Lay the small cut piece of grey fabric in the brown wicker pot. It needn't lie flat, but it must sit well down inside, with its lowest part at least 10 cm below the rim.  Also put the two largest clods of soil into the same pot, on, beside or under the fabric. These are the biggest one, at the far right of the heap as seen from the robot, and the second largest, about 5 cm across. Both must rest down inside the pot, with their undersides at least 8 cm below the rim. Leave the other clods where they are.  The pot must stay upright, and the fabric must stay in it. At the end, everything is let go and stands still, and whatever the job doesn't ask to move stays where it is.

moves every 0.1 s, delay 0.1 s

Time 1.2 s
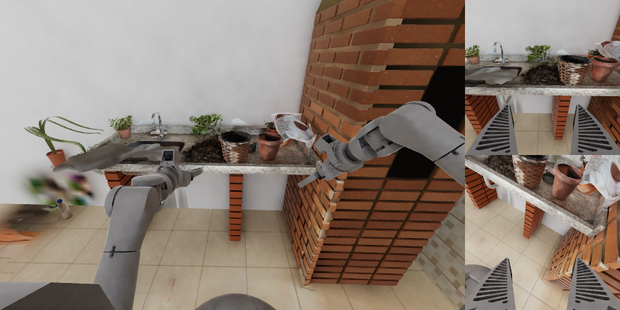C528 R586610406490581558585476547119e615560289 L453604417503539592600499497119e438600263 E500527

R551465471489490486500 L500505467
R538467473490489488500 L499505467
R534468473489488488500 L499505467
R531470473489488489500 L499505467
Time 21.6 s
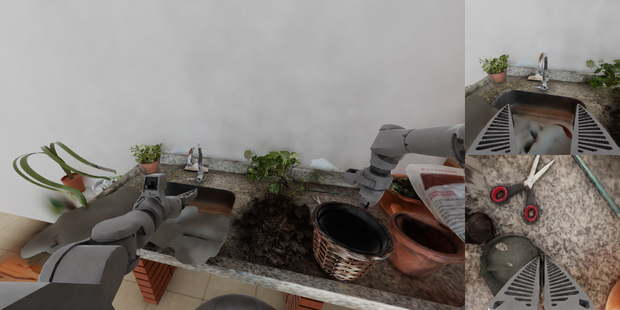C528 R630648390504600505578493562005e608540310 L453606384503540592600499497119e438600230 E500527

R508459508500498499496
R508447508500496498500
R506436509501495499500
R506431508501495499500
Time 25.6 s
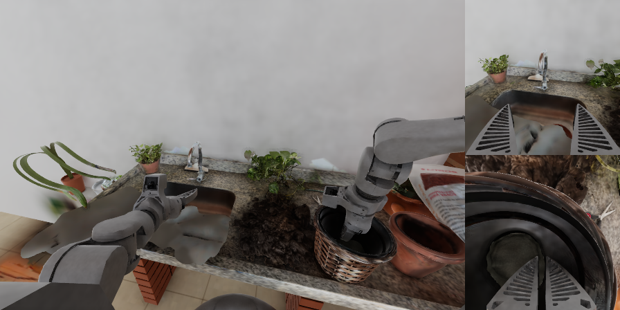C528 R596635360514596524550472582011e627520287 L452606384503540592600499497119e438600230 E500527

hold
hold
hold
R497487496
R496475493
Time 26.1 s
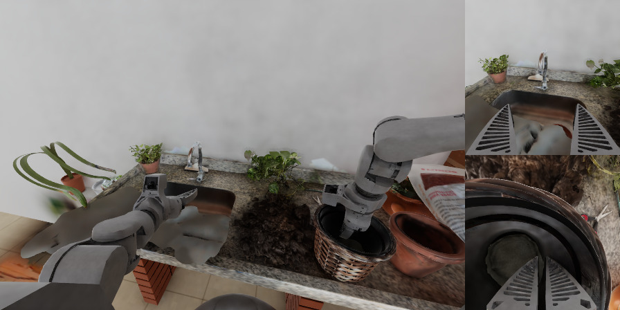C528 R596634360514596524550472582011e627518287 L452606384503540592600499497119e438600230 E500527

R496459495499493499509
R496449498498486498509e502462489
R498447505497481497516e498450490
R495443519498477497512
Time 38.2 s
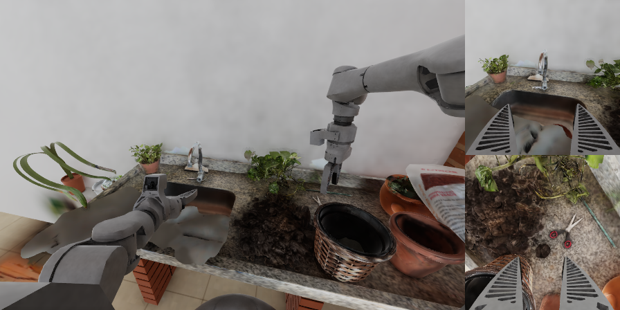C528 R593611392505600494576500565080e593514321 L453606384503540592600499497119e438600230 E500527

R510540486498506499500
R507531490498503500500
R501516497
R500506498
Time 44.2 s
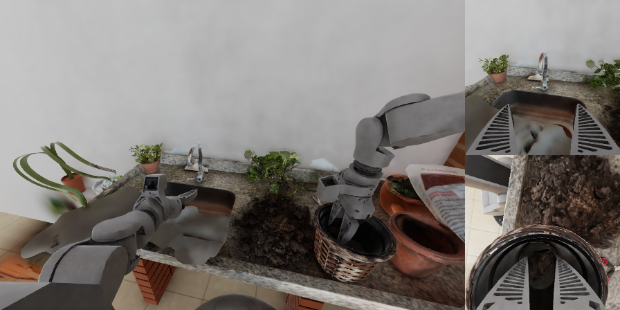C528 R581624350499600506502494600048e627505285 L452606384503540592600499497119e438600230 E500527

R501515499
R500505500
R499500502
R499500503
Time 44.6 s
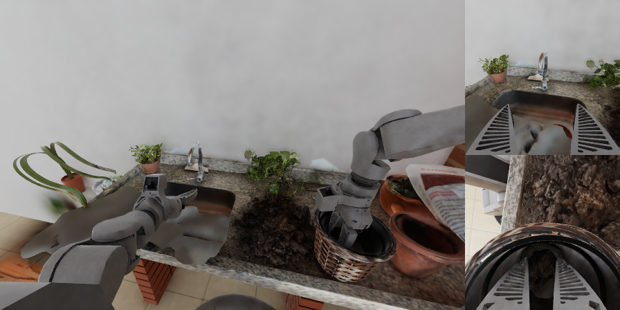C528 R582630349499600504503496600048e627509286 L452606384503540592600499497118e438600230 E500527

R500500503
R500500502
hold
hold
R499503501501499500490
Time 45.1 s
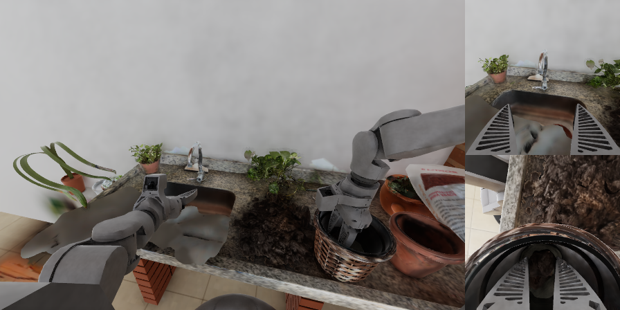C528 R582630349500600505503495600048e627509287 L452606384503540592600499497118e438600230 E500527

R498505501
R498506499500499500490
R499507499
R500507499
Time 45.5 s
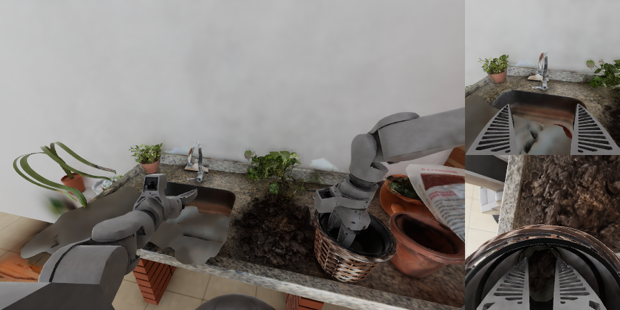C528 R581631350500600506502494600048e627510287 L452606384503540592600499497118e438600230 E500527

R500506500
R500506500
R500507500
R500507499
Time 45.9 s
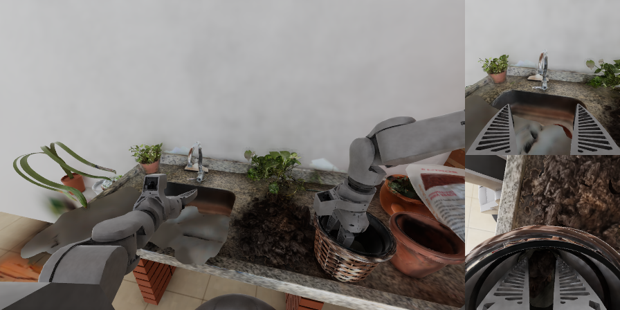C528 R581634350500600506501494600048e626511288 L452606384503540592600499497118e438600230 E500527

R500506499
R500507499
R500506499
R500504499500500500514
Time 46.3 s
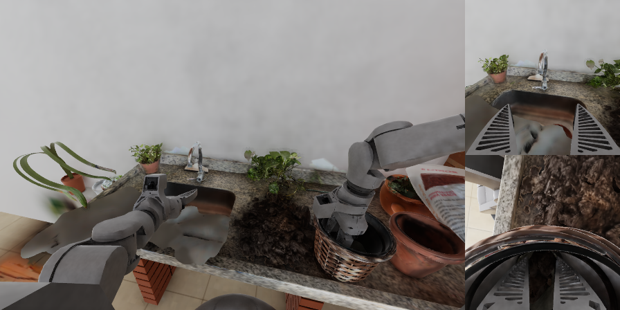C528 R581636350500600506501494600048e626512288 L452606384503540592600499497118e438600230 E500527

R500501499500500500512
R500500499500500500511
hold
hold
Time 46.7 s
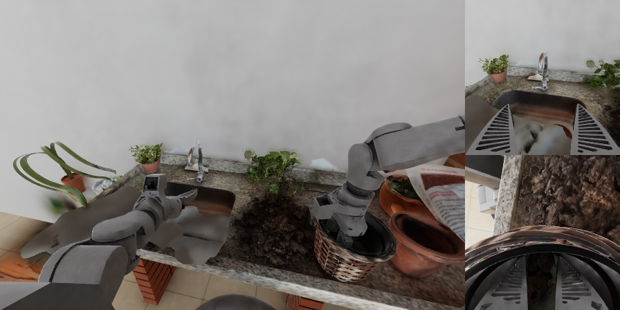C528 R581637350500600506501494600058e626512288 L452606384503540592600499497118e438600230 E500527

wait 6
R500488499
R500475498
R501457499
R504445500501501499500
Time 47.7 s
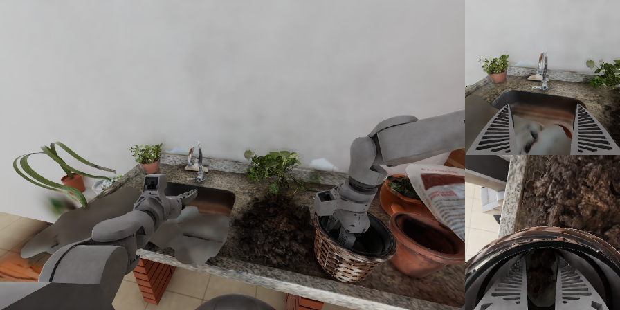C528 R581631348500600505501495600058e627509286 L452606384503540592600499497118e438600230 E500527

R513440502502503497513
R522440501502505495513
R529446500503507493521
R533452500504508492516e502485483
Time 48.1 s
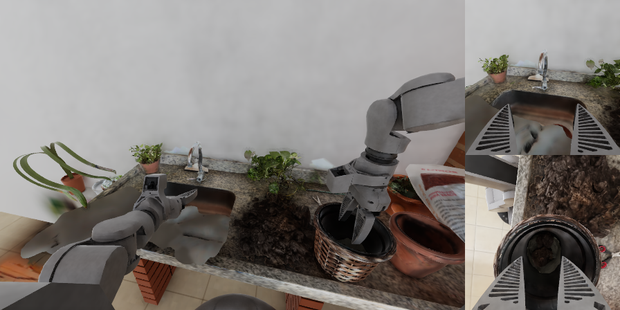C528 R587609346505600505506495600072e628501279 L452606384503540592600499497118e438600230 E500527

R526465500503507494515e501489488
R517476501502505496508
R509488500501502498500
R504495500
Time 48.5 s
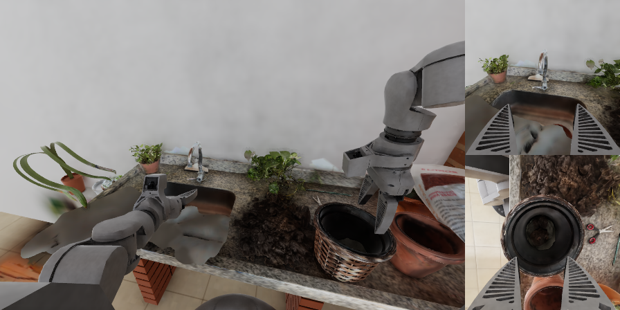C528 R596597345513599507514491599089e629497275 L452606384503540592600499497118e438600230 E500527

R501498500
hold
hold
hold
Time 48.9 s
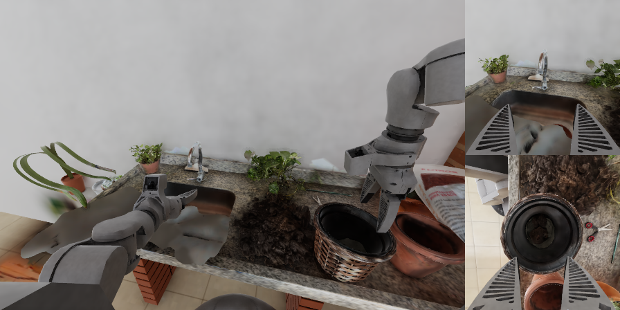C528 R597597345513599508514491599089e629496274 L452606384503540592600499497118e438600230 E500527

hold
hold
hold
hold
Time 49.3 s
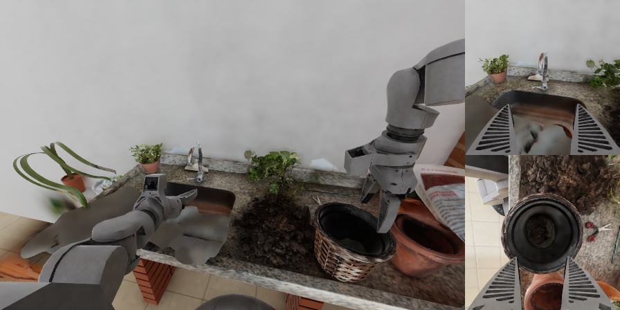C528 R597597345513599507514491599089e629496274 L452606384503540592600499497118e438600230 E500527

hold
hold
hold
hold
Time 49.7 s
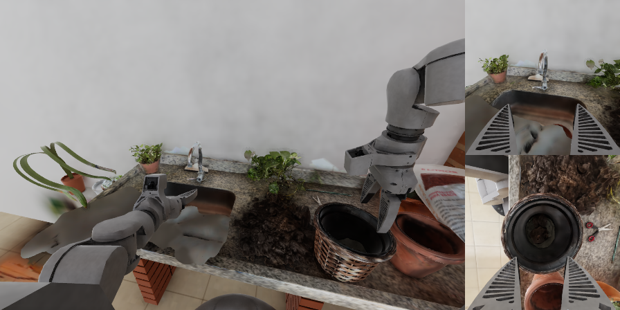C528 R597597345513599507514491599089e629496274 L452606384503540592600499497118e438600230 E500527

hold
hold
hold
hold
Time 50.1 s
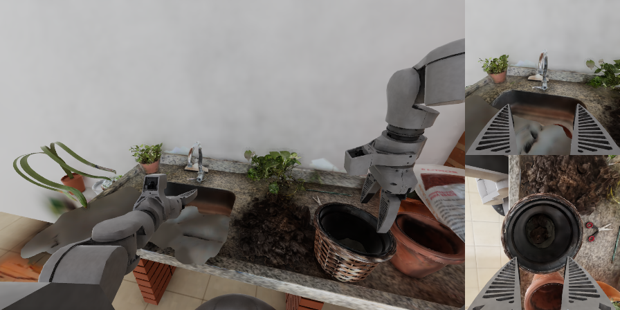C528 R597597345513599507514491599089e629496274 L452606384503540592600499497118e438600230 E500527

done
